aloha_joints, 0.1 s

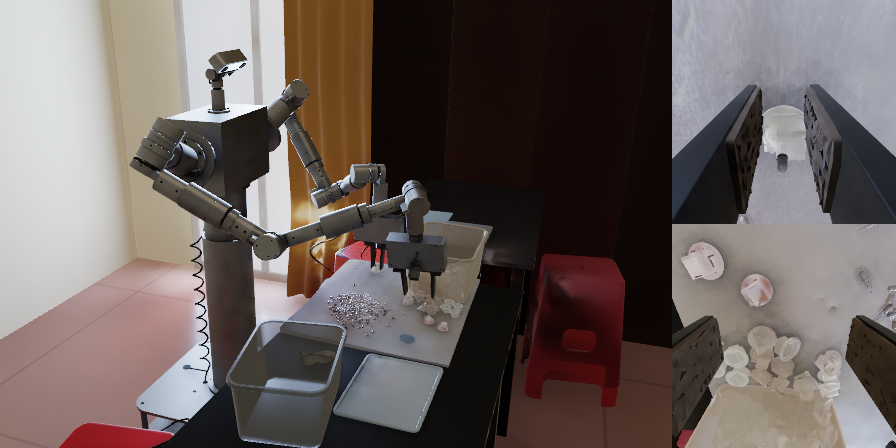R joints 157 -94 -85 -49 27 103 112, 615 -147 91, 5 18 -98, -100 0 -6, 66. L joints 43 114 -67 -81 -21 113 -147, 423 111 32, -1 -2 -100, 100 0 -1, 19. Camera 936 -1678 843, -32 88 -34, 94 34 0
[0.748, 1.991, -1.175, -1.417, -0.375, 1.973, -2.564, 0.25, 2.737, -1.632, -1.477, -0.860, 0.479, 1.789, 1.962, 0.84]

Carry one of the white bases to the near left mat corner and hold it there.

[0.768, 1.986, -1.163, -1.410, -0.366, 1.938, -2.553, 0.17, 2.815, -1.630, -1.468, -0.690, 0.382, 1.728, 1.913, 0.84]
